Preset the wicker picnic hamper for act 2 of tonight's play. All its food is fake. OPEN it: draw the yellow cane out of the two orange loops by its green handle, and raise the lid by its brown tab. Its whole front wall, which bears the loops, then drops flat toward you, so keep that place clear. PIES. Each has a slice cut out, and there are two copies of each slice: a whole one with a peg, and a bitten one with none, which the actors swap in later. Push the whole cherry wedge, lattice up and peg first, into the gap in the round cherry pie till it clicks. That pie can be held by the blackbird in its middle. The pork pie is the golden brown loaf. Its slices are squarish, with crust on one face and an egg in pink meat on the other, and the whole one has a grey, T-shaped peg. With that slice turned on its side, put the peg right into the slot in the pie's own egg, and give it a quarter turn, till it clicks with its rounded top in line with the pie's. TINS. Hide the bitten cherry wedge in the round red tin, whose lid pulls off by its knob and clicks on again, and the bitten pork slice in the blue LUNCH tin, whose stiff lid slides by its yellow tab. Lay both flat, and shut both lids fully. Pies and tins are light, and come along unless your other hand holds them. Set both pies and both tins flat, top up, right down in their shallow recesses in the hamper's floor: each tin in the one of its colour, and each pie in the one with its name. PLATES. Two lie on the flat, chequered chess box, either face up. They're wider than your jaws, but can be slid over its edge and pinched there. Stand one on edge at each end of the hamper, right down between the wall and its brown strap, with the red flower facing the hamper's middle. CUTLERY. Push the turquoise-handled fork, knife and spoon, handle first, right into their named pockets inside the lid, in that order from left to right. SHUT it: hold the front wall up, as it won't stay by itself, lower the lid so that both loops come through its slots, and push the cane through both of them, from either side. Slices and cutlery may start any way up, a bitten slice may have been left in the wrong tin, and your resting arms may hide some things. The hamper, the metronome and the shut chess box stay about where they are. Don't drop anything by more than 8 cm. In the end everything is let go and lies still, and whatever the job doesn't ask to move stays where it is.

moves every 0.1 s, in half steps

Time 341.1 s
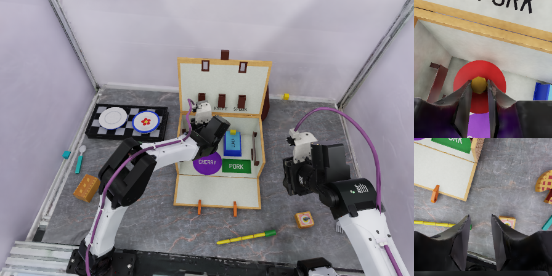C557 R565672332482578560596501528031 L498704397482549585598499521021

L502504496
L502504494
L502504494
L502504496
L502504496
L502504496
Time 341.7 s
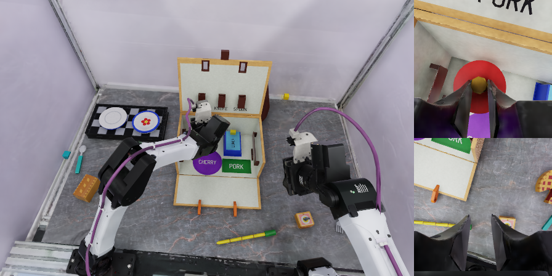C557 R565672332482578560596501528031 L498704397483550585598499520021

L502504496
L502504496
L503504493
L506504490
L507504488
L508504486
L505504487
L505504489
L504504491
L503504488
L503504488
L502504490
L502504490
L502504490
L502504490
L502504490
L502504490
L502504490
L501504492
L500504494
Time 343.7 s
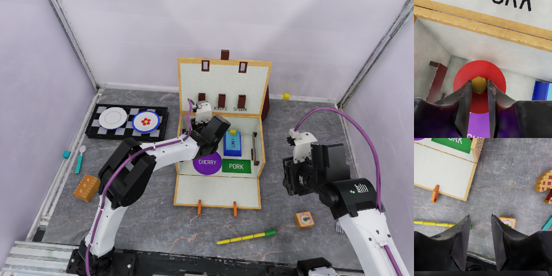C557 R565672332482578560596501528031 L499704397483550585598499521020

L500504496
L499504497
L499504497
L498504499
L498504499
hold
L498504499
hold
L498504499
hold
L498504499499500502516
L497504501499500502516
L497504501499500502515
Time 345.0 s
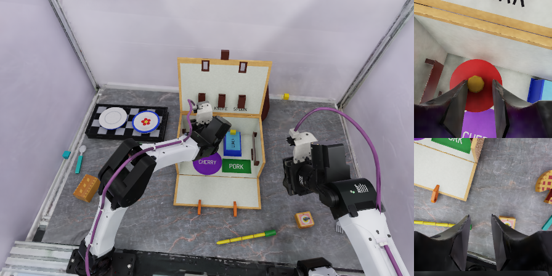C557 R565672332482578560596501528031 L500704396485550585598497519034

L488504502
L490482498
L493462491
L495442485501498503500
L498422484
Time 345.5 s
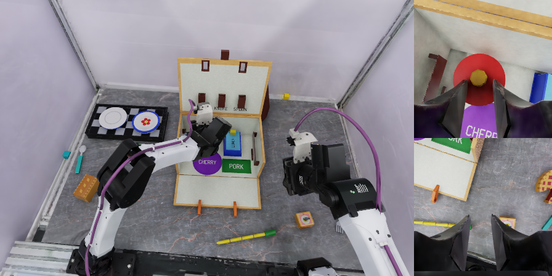C557 R565672332482578560596501528031 L499704393484553583598500519035

L500422494509496499500
L504424506512496496500
L505426519518494494500
L507424525518494492500
L506424526520494493500
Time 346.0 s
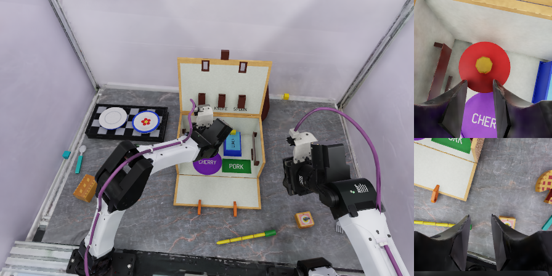C557 R565672332482578560596501528031 L499704390483557581598504518035

L506424526520494493500
L508426527521494491500
L508430527521494491500
L505442524518494492500
L502464516513496495500
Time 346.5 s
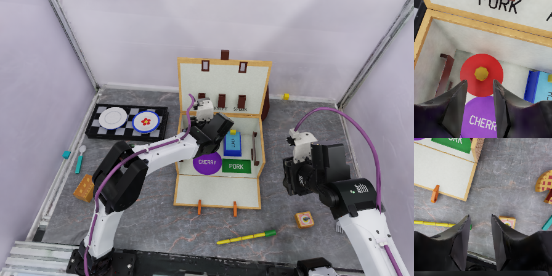C557 R565672332482578560596501528031 L499695392483552584598500520035

L502488510508498497500
L502504505
L502510501
L500512500
L499514497
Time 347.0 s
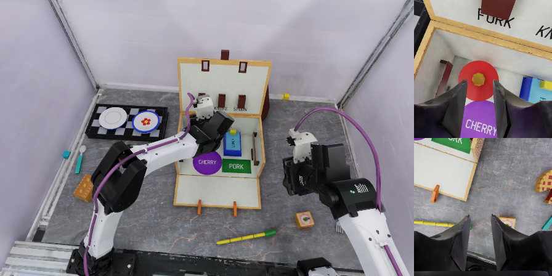C557 R565672332482578560596501528031 L500693394483549586598497521035

L497514497
L497516497
L497516497
L497516497
L497514497
L497514497
L499512497
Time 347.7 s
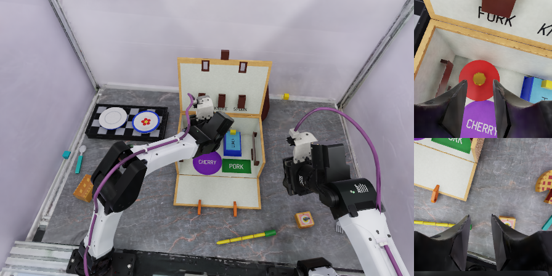C557 R565672332482578560596501528031 L500693393483549586598498521035

L501510498
L501508498
L501506498
L500506500
R504510495496490494540 L500506500
R508518490490480487540 L501506498
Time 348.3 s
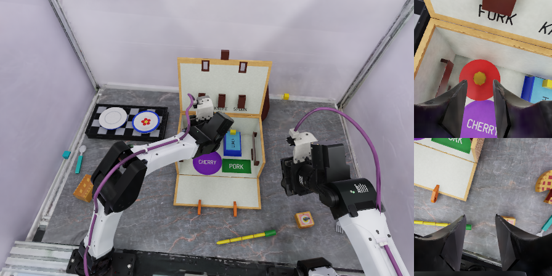C557 R565672332482578560596500529056 L500693393483549585598498521035

R513530484487468479532 L501506498
R517536479483458473505 L500506500
R517536475481454473500 L500504500
R517540475481454473500
R517540475481454473500
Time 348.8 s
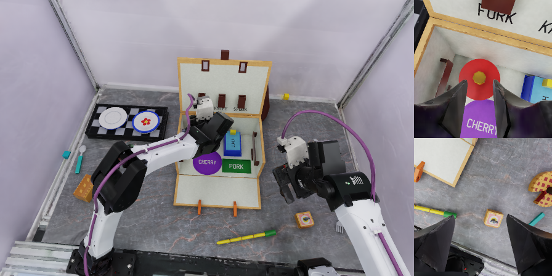C557 R568677330483586549587490548074 L500694393483549585598498520035

R517540475481454473500
R518542473479454472500
R517546470477454473500
R519548469477454471500
R523550466477454471500
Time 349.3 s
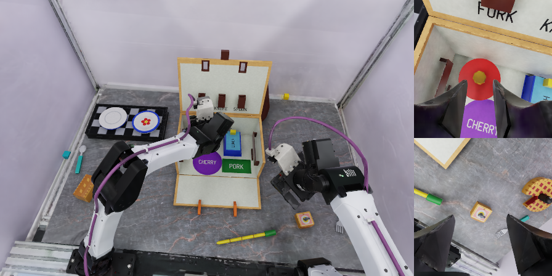C557 R571682329485591538571483568074 L500694393483550585598498520035

R523552464475454470500
R522552463475454470500
R522552463474454468500
R520550463474454468500
R522548463474454468500
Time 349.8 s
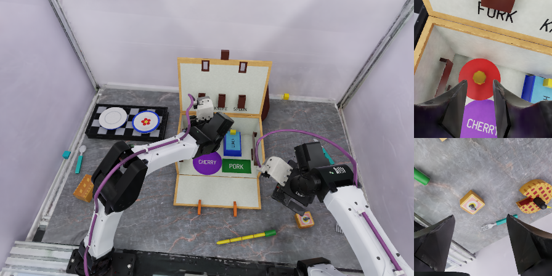C557 R574689326493596526550481585074 L500694393483550585598498520035

R523548464474454468500
R526548463474454468500
R524548462474454468500
R524546462474454468500
R525544465474454468500
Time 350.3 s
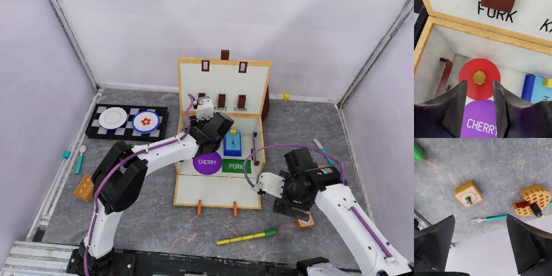C557 R577696323504599516525483595074 L500694393483550585598498520035

R527544466474456468500
R526544468474456468500
R526544468474456468500
R524542469475456470500
R524542469477458471500
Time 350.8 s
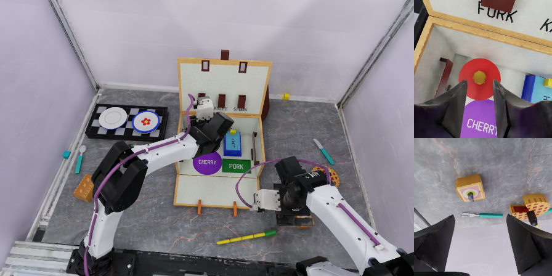C557 R580703320517598508500492600074 L500694393483550585598498520035

R523538471478462474500
R519530475482470480500
R517526479485480485500
R517524481488486488500
R517526479487490490500
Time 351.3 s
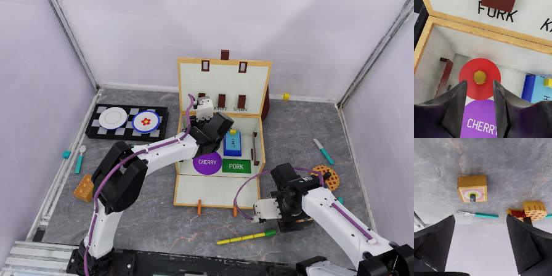C557 R582707318524597506488497599074 L500694393483550585598498520035

R515526478489492491500
R517526479490494492500
R517526479490494494500
R517522481490496494500
R515518480490496494500
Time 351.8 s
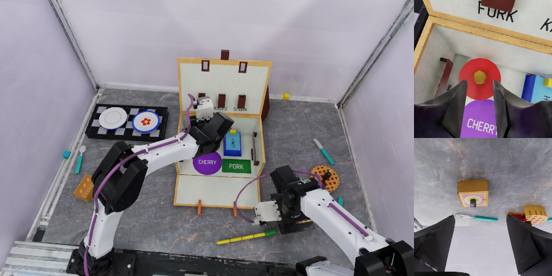C557 R583710319524597506485497599074 L500694393483550585598498520035

R513514479490496494500
R514512478490496494500
R513510475490496494500
R513510475488496493500
R511508479490498494500
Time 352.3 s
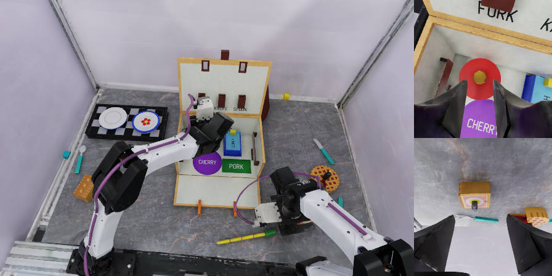C557 R584711318525597505484499599074 L500694393483550585598498520035

R509504484493498497500
R505502487493500497500
R505500489
R503500493
hold
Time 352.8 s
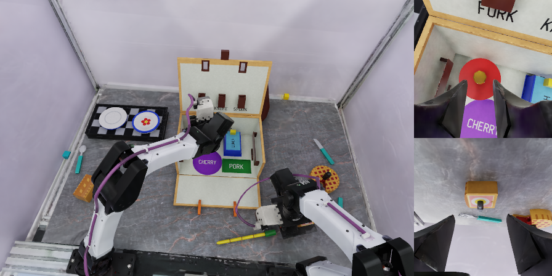C557 R585711316527596502484503599074 L500694393483550585598498520035

hold
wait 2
R500504504502500501500
R500510506504498502500
R502522510
R505532513506498502500
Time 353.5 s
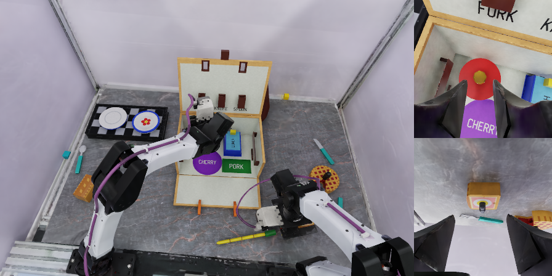C557 R585713315527596501484504599074 L500694393483550585598498520035

R507538514506498502500
R506538516508498501500
R504532517508496501500
R503526519508498501500
R503522519507498503500
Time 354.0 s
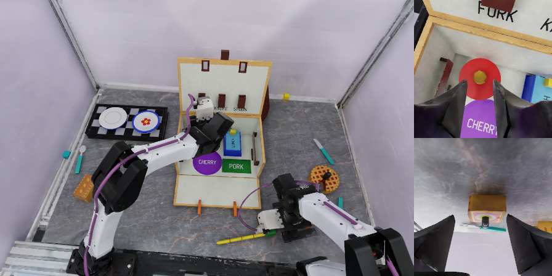C557 R587719314528596500484505599074 L500694393483550585598498520035

R504520517506498502500
R503518514506498502500
R501518513506498502500
R501520513506498500500
R499516513506498500500
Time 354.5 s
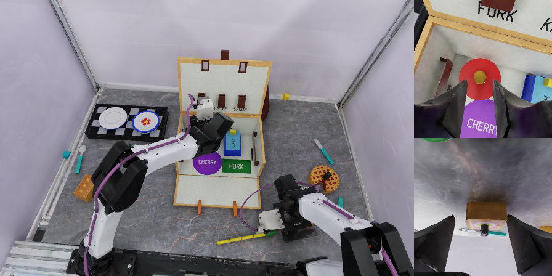C557 R589722315528596499484505599074 L500694393483550585598498520035

R499512513506498500500
R498504514508498501500
R498502514507498503500
R498502510506498502500
R498502510
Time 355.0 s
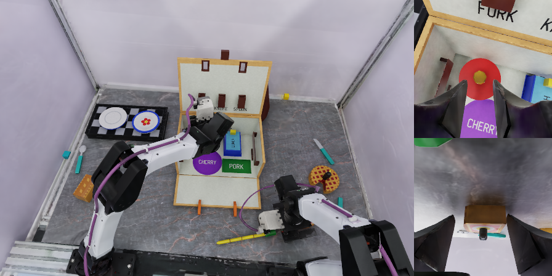C557 R589723315528596500484504599074 L500694393483550585598498520035

R496502509
R497500507
R498500506
hold
hold
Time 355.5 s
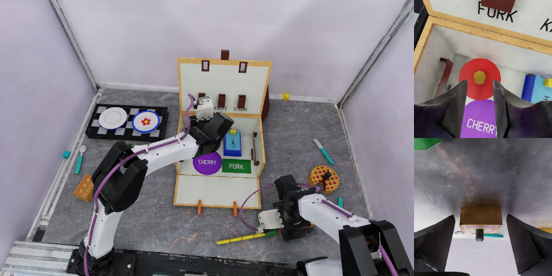C557 R589723317527596503483502598074 L500694393483550585598498520035

hold
hold
R498498499500500500460
R498500499500500500460
R499500497500500500460
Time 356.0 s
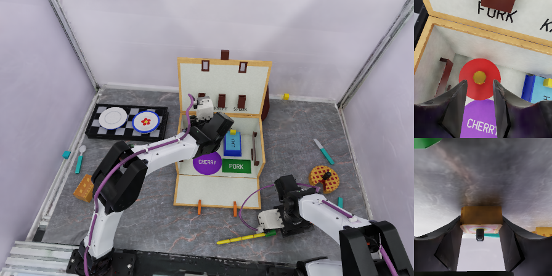C557 R589723317527596503483502598049 L500694393483550585598498520035

R499500497500502500460
R499500497500502500460
R500500500500502500460
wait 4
R502490496498502499490
R501482492496502500490
R486460488493502506490
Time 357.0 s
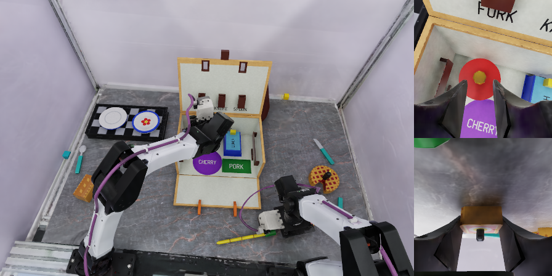C557 R589723315527596501483503599049 L500694393483550585598498520035

R470440488493504512490
R444434500497508523490
R422442505500508530490
R418456500498510532490
R411464500498510536490
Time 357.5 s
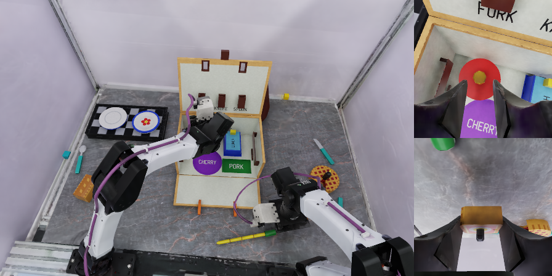C557 R580714317516599502486500599049 L500694393483550585598498520035

R408462507499512539490
R412464513502510538490
R408462518503510540490
R404462518504510543490
R418466516504508538490
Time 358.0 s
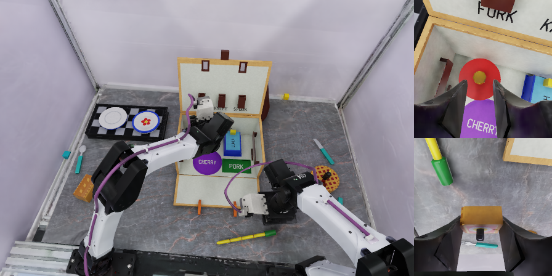C557 R564708319494600503492496600049 L500694393483550585598498520035

R413464522504508543490
R407462526507508546490
R400456538510510554490
R395456545510510558490
R399456551513510562490
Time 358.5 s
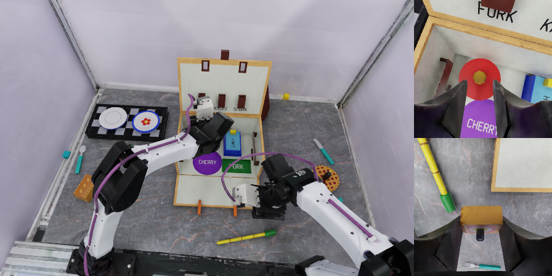C557 R553705321474596504499496600049 L500694393483550585598498520035

R402454554515510563490
R409454558515510563490
R417456559514510564490
R425458560514510564490
R431464556514508564490
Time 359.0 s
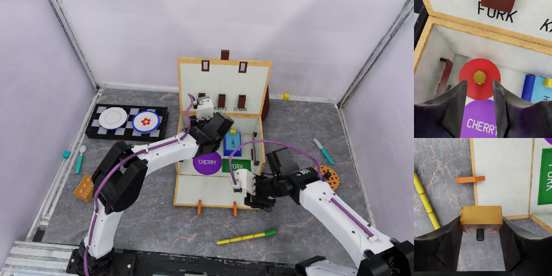C557 R540700328446583512509492599049 L500694393483550585598498520035

R440474551513506564490
R446476551514504564490
R455476557514504564490
R460476559517502563490
R469478559518502562490
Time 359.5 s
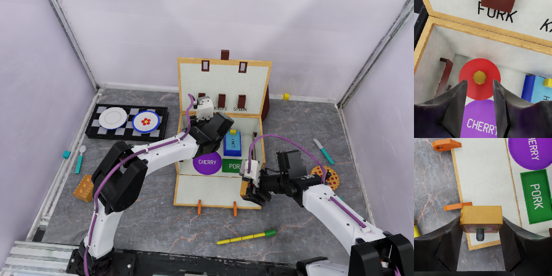C557 R535701336423560521522494597049 L500694393483550585598498520035

R476478557519502560490
R485482552516502554490
R491486548514500549490
R495490539512500544490
R498492532513498538490
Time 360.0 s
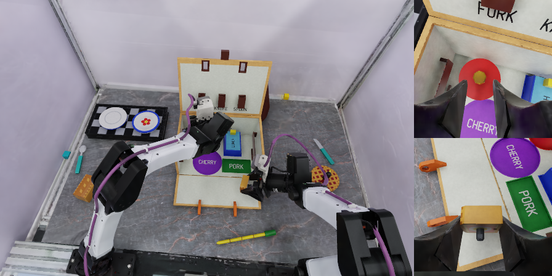C557 R535705343412539527530501595049 L500694393483550585598498520035

R495486522514496530490
R493486517513494521490
R490486513513494516490
R492494508510494513490
R494502504509494510490
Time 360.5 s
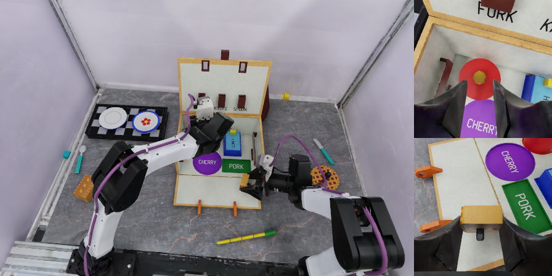C557 R535706345410531529531502595049 L500694393483550585598498520035

R497504503508494508490
R497504503508494508490
R497502503508494508490
R496498500508494508490
R496492500508494506490
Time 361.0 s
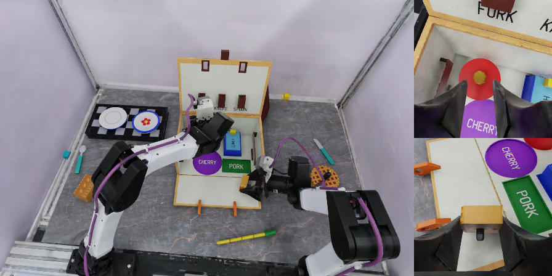C557 R536709346409531529531502595049 L500694393483550585598498520035

R495488502508494506490
R495488502508494506490
R495488502508494506490
R496490500507496505490
R498494499505498504490
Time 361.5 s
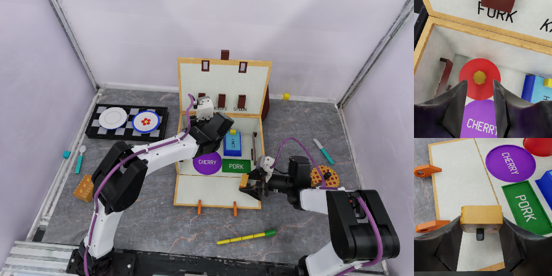C557 R535707346408528528529500596049 L500694393483550585598498520035

hold
hold
hold
hold
hold
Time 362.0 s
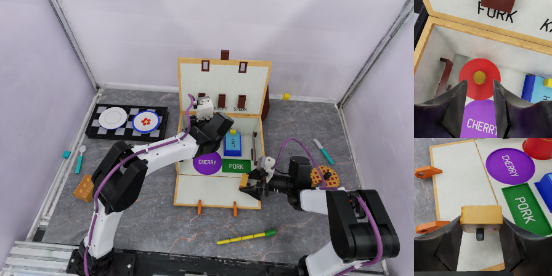C557 R535707346408527528529499596049 L500694393483550585598498520035

hold
R502508501
R502514501
R502522501
R502522501
R501520503
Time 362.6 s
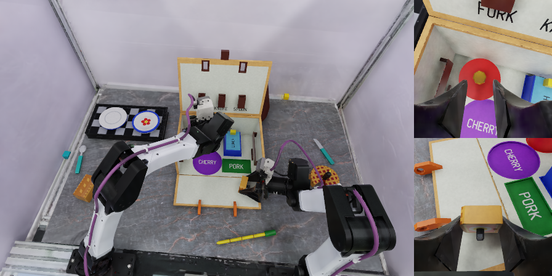C557 R535710345408527527529502596049 L500694393483550585598498520035

R502512505
R502512505
R500512504
R500514504
R500508504
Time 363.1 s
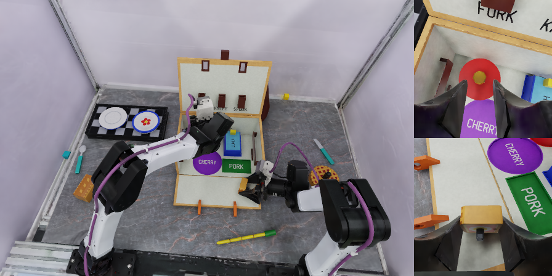C557 R535713345408527528529501596049 L500694393483550585598498520035

R500502504
hold
hold
hold
R501500503501500498516
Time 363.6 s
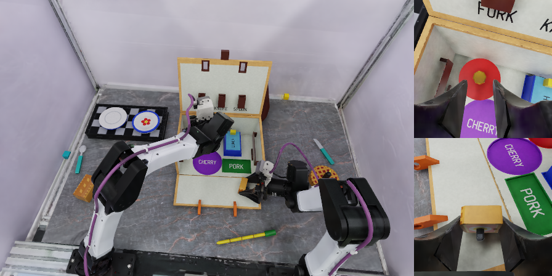C557 R535713345408527528529501596049 L500694393483550585598498520035

R501500503501500498516
R501500503501500498515
hold
hold
hold
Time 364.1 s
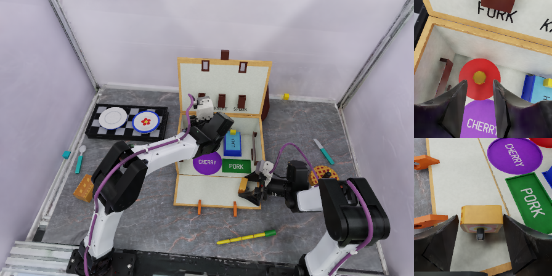C557 R535714345408527527529501596064 L500694393483550585598498520035

hold
R501500503
R500500500500500500500
R506488500
R512474496
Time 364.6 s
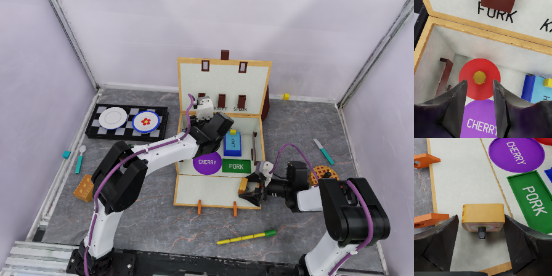C557 R535714345408528527529502596064 L500694393483550585598498520035

R519456497
R522438500
R518438499
R515448491
R506470485497496503500
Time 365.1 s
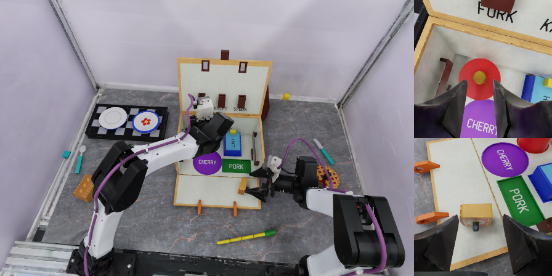C557 R540705346409528530531499595064 L500694393483550585598498520035

R500484485496496505500
R498490490498496504500
R496490494498496504500
R497488497
R496486498502496505500
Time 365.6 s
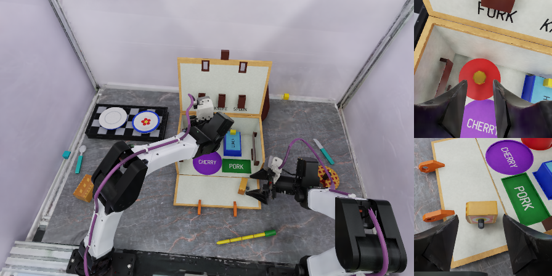C557 R540705344409529528530502595064 L500694393483550585598498520035

R497486501503496503500
R498486504
R498490504
R499494502
hold
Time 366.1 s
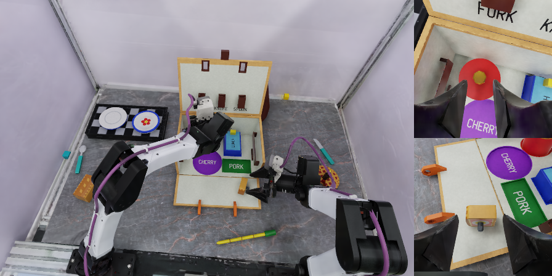C557 R540703344408527527529501596064 L500694393483550585598498520035

hold
hold
R484498491495502491511 L508476486499502502540
R470492483490502483511 L514450471498504504540
R466490482488504478508 L518438466498504504530
